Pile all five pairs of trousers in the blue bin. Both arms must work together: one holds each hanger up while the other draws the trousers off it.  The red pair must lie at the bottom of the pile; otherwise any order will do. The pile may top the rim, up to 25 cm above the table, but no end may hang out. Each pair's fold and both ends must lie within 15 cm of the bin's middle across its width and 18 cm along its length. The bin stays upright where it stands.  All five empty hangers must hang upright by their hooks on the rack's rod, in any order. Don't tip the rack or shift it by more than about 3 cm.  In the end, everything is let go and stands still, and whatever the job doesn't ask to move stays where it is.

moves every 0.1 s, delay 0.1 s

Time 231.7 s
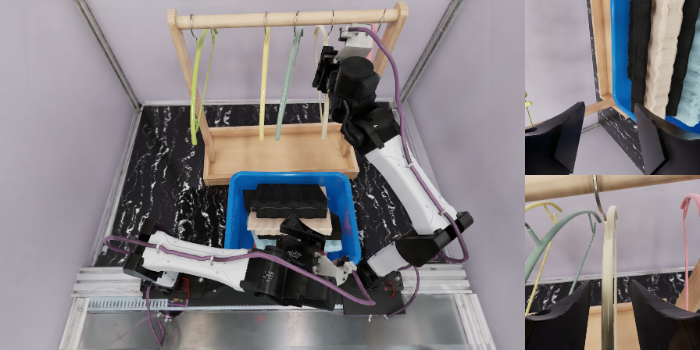C560 R538618400500501600600509500041 L518668312540550577498584446055

R498506503
R498507503
R499498498
R500488493
R500480484
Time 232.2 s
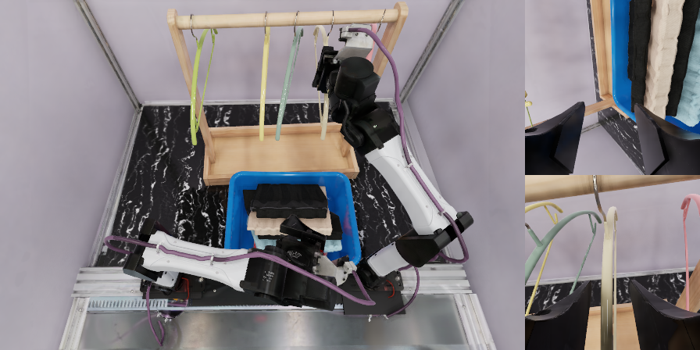C560 R538618400500502600600509500041 L518668312540550577498584446055

R502475478
R500481473
R499488470496500497500
R500493465496500497500
R503493461497501498500
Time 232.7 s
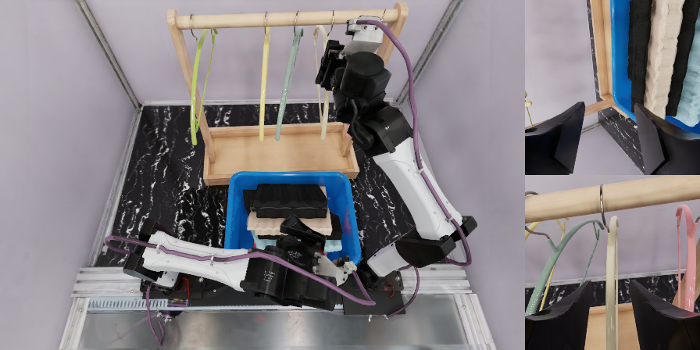C560 R537610392499501600600509501041 L518668312540550577498584446055

R505492461
R507494471
R506498478498502498500
R503504484497501497500
R499507485496500497500
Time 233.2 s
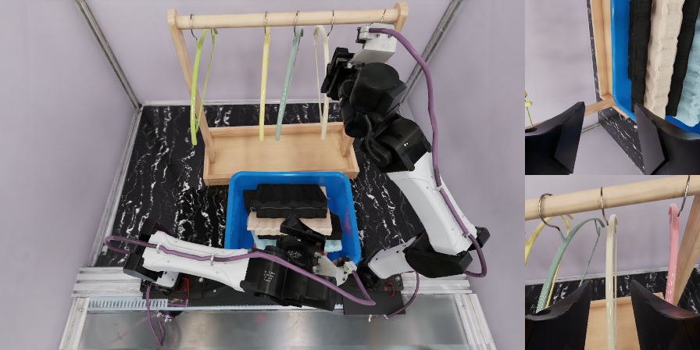C560 R539605381500499600599511500041 L518668312540550577498584446055

R499506485496500497500
R501505486497501497500
R501505487497501497500
R501504487497500498500
R501504487497500498500
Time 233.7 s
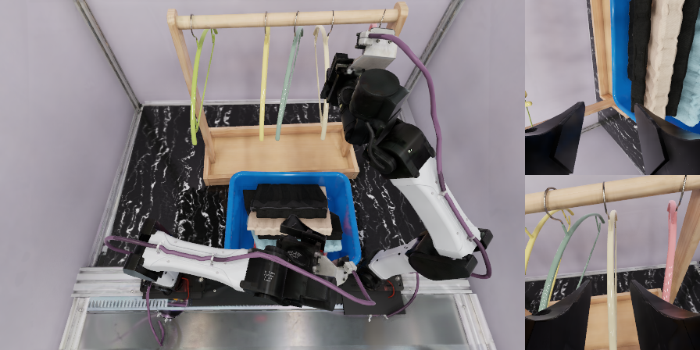C560 R539605377500500600599510500041 L518668312540550577498584446055

R500505490497500497500
R500505492497500498500
R500505495498500498500
R500505496498500498500
R500504496498500498500
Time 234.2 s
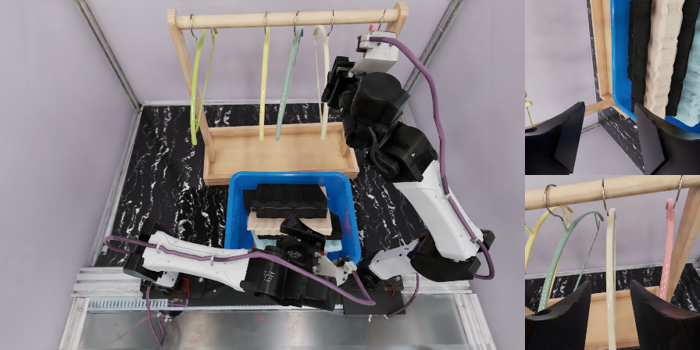C560 R539605375500500600600509500041 L518668312540550577498584446055

R499504497
R499504497
R500503498
hold
hold
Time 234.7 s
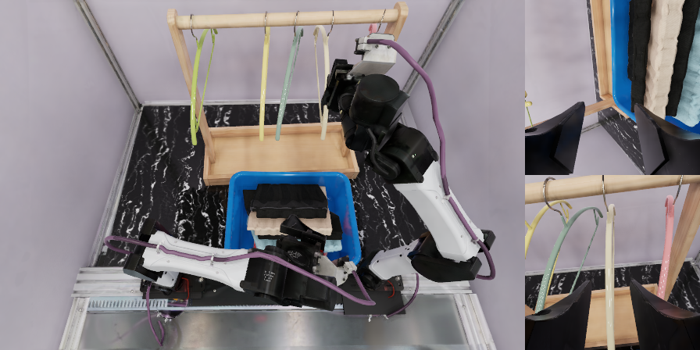C560 R539607374500502600600507500041 L518668312540550577498584446055

hold
R500498500
R500498500
R500498500
R500498500
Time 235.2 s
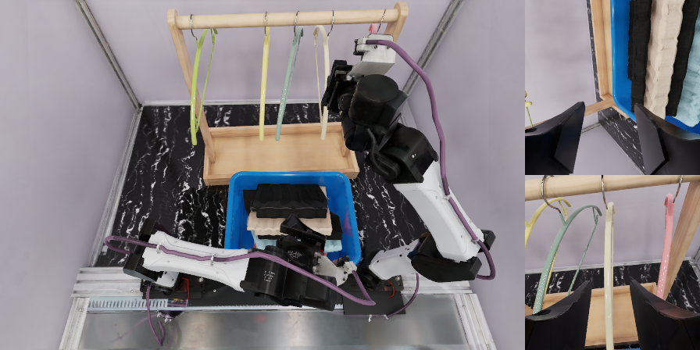C560 R539607374500502600600507500041 L518668312540550577498584446055

R500498500
R500498500
R500498500
R500498500
R500498500
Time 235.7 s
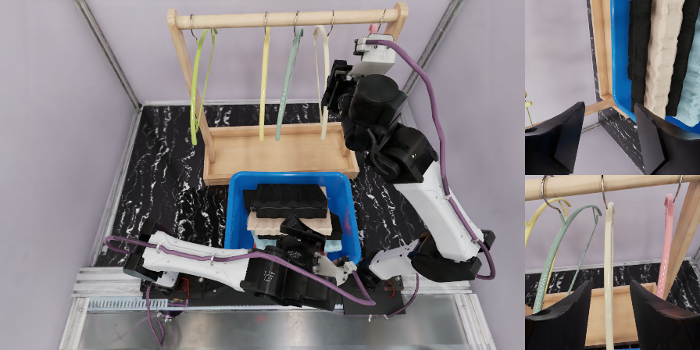C560 R539607374500502600600507500041 L518668312540550577498584446055

R500498500
R500498500
R500498500
R500498500
hold
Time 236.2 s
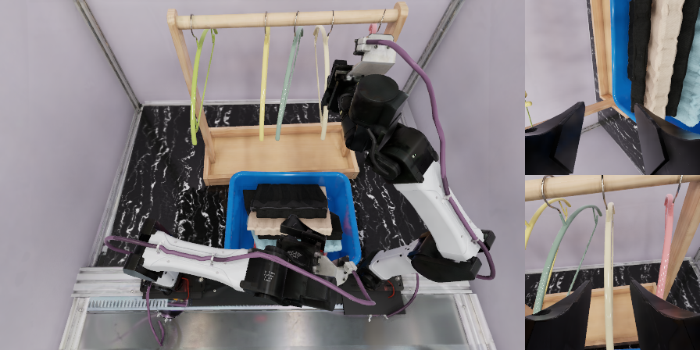C560 R539607374500502600600507500041 L518668312540550577498584446055

done
